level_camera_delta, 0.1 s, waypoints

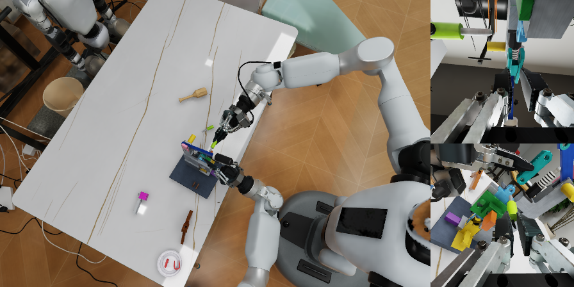R 2 937 317, -62 18 -76, -63 -70 34, 12. L -29 891 243, -76 -48 43, -49 1 -87, 17. Camera 1100, 0 95 31, 100 0 0

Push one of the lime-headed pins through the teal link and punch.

R496501494500501499488 L500499500500500501483
